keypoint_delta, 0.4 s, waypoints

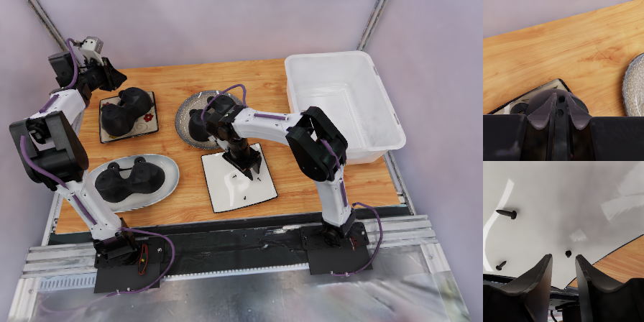R 29 810 388, 12 99 -3, 69 -7 72, 27. L -410 672 688, 38 33 86, 92 -16 -35, 6. Camera 847, -1 88 47, 100 1 0

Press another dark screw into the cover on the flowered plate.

R504514504514497492507498486 L502528499494511499505511494
